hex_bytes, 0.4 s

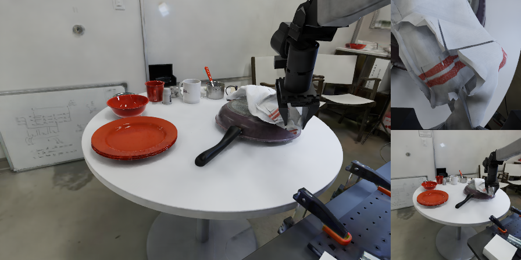R 259 241 497, 20 93 31, 97 -14 -21, 35. Camera 361, 1 47 88, 100 -3 0

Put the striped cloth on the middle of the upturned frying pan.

8407C88798017FE7F8FFF
